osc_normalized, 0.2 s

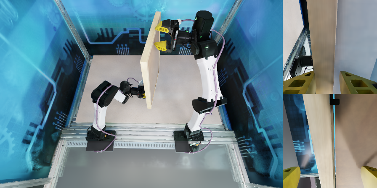R 318 -57 573, 11 99 -3, -5 -2 -100, 71. L 260 -42 159, -20 -98 5, 1 5 100, 27. Camera -184 0 955, 49 2 -87, 1 -100 -2

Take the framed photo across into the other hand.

[0.003, 0.001, 0.000, 0.006, -0.005, 0.003, -0.53, -0.003, -0.001, 0.000, -0.001, 0.009, -0.009, 1.00]
